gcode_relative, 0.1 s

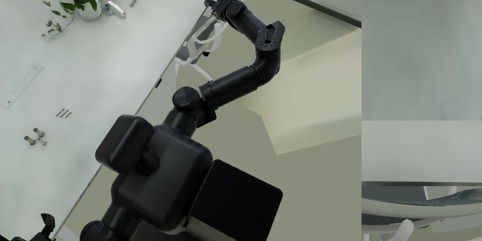R 182 -853 217, 42 -52 -74, -87 -1 -49, 80. L 369 346 111, 77 -21 -61, -25 -97 2, 108. Camera -170 139 1272, 19 -35 -92, -88 -48 0

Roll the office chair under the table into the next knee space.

M2
